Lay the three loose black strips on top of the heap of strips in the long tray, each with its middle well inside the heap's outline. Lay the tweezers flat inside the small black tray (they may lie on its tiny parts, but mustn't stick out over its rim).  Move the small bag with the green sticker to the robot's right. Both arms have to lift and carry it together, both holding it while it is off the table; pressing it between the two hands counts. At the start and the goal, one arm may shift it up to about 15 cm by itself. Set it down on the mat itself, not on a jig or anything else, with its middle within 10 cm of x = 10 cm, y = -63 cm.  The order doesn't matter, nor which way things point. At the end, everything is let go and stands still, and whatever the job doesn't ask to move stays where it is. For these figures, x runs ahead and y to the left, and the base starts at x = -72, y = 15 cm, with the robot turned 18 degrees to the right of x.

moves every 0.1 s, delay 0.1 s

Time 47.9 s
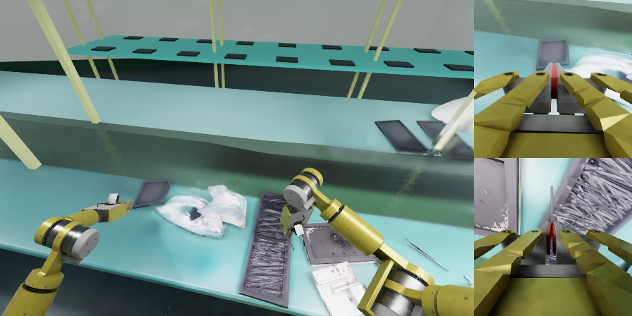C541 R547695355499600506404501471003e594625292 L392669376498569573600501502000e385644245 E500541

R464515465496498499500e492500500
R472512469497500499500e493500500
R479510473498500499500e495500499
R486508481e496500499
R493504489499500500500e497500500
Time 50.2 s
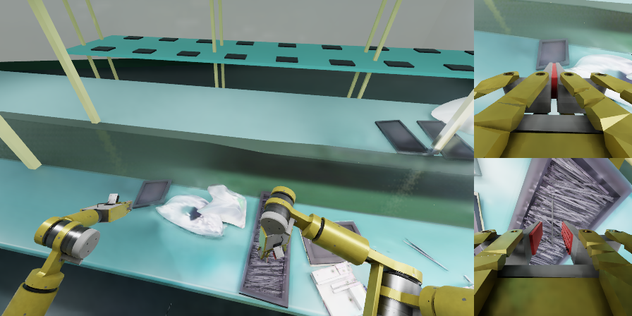C541 R530693335501600499405501469032e589624293 L392669376498569573600501502000e385644245 E500541

R497470501
R498493501
hold
hold
R503500503500502499500e500500500
R511503509500507499500e504500501
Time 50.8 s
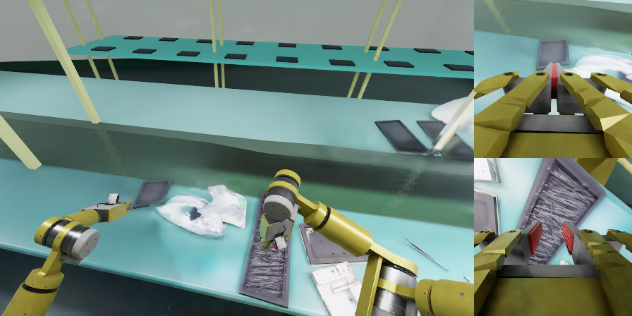C541 R530682336501600500405500470033e588621296 L392669376498569573600501502000e385644245 E500541

R523506517500514500500e511501500
R536509525500520499500e516502500
R548511531499525499500e518501501
R561512535500531499500e522501500
R573513535500536498500e526501499
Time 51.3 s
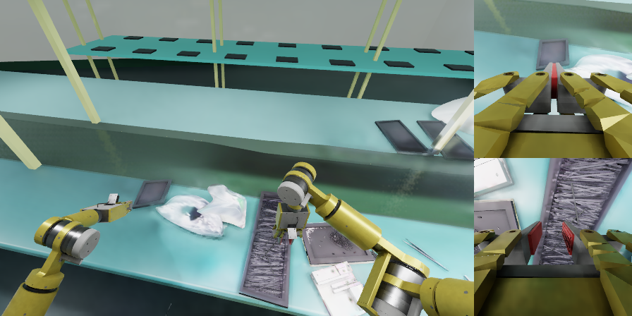C541 R548686348501600499400502505033e594622296 L392669376498569573600501502000e385644245 E500541

R583514532500538498500e527500499
R594514529500541498500e530500498
R602513522500544497500e531498497
R607511515501546497500e532498496
R607509505501546498500e531498494
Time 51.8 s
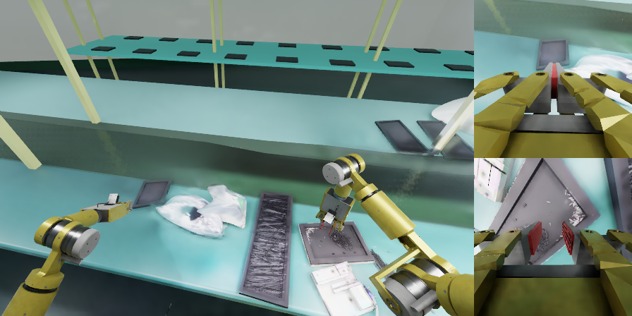C541 R596694363505600497433505574033e609622294 L392669376498569573600501502000e385644245 E500541

R610508496501546498500e530496493
R607507487502546498500e529496493
R600505479502545499500e528496492
R592504473502542500500e526494493
R584503469502540500500e524494493
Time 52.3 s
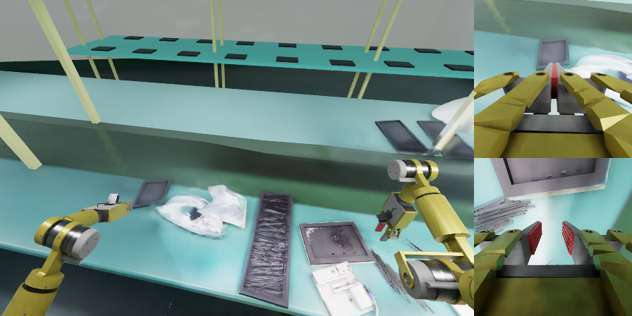C541 R652697358505600496513503599033e624620291 L392669376498569573600501502000e385644245 E500541

R572503467502538500500e522494493
R561503468502534501500e519494493
R551503469502529501500e516494494
R539502473502524501500e513496495
R529502478502519501500e510496496
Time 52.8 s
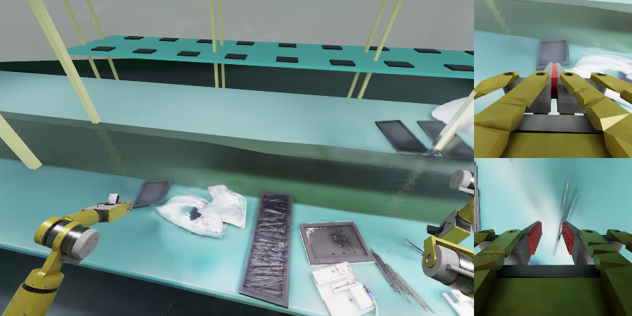C541 R686699342502600498570500572033e634617287 L392669376498569573600501502000e385644245 E500541

R520501485501514501500e508497497
R511501491501508501500e506497499
R504500497e502499500
hold
hold
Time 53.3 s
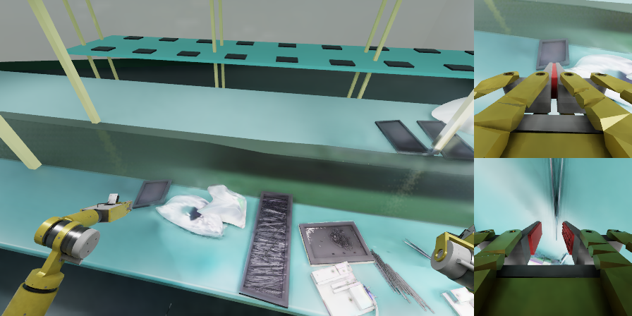C541 R693700336500600500582500558033e637616286 L392669376498569573600501502000e385644245 E500541

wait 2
R502505502
R504511503500501500500
R504512503
R504512503499501500500
R503508502
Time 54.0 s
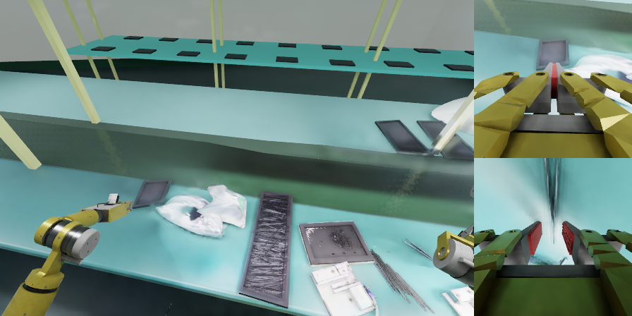C541 R695705337500600499582500557033e638615286 L392669376498569573600501502000e385644245 E500541

R501506501
R501508501
R500505500500500500466
R500501499500500500466
R500500500500500500478
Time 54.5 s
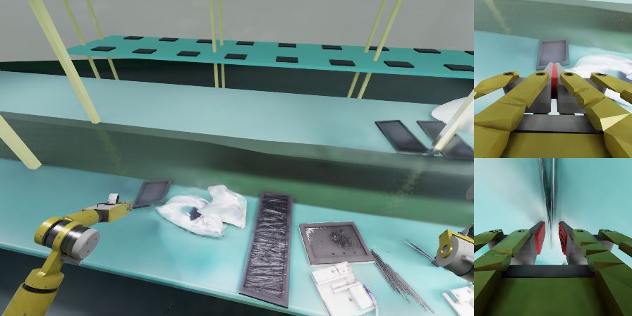C541 R695707338500600499582500557013e639614287 L392669376498569573600501502000e385644245 E500541

hold
hold
hold
R500477500
R500453500
R501445502
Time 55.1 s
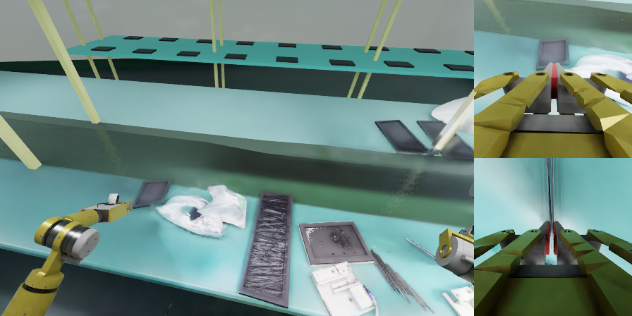C541 R695697337501600499582500557004e639613288 L392669376498569573600501502000e385644245 E500541

R500446502
R501468502
R501492503
hold
hold
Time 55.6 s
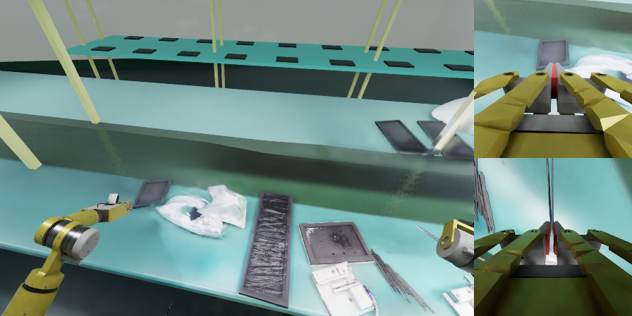C541 R695683338501600499582500557004e640611290 L392669376498569573600501502000e385644245 E500541

hold
R501499502e501500500
R503496507501499498496e502499500
R505491515503497496496e502499500
R505487524504494495496e504497500
R504484531504492494496e507495501
R502481535504491493496e507494502
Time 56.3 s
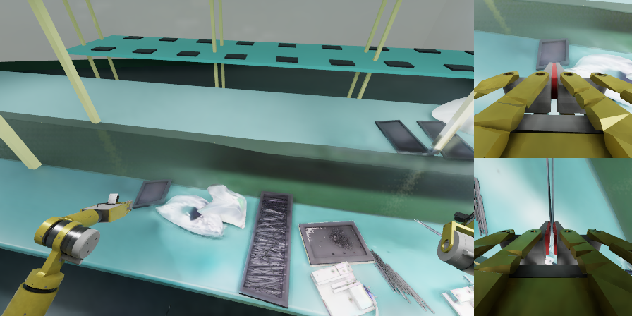C541 R697679346506600504578493562004e641610290 L392669376498569573600501502000e385644245 E500541

R497479540505490493496e507493502
R491479545505488492496e508493502
R484480547505486492496e509492502
R476484546504484493496e508491503
R467488545503483494496e508491503
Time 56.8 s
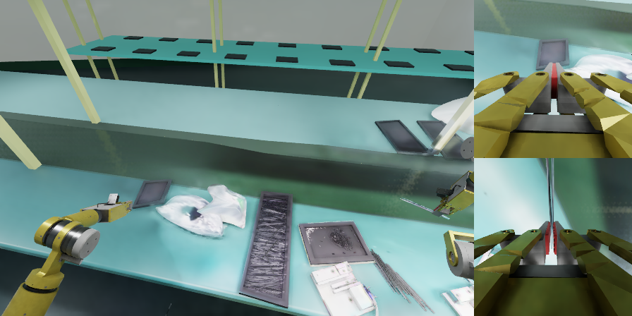C541 R691669370517597516560477576004e645606291 L392669376498569573600501502000e385644245 E500541

R458494540503483495496e507491503
R450500534502482496496e507493502
R442508525499481498496e506491504
R440515515498482499496e505492504
R437522506497483500496e505493503
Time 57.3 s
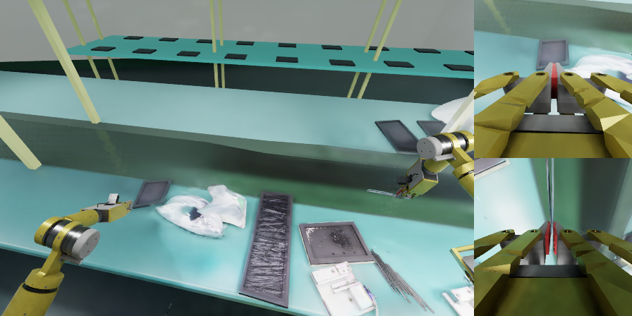C541 R664669389516595525530471591004e648602293 L392669376498569573600501502000e385644245 E500541

R436529495495483500496e504493504
R439534484493484501496e503494504
R444535475492486502496e502495503
R449537467492487502496e502496502
R454536462491489502496e502497502
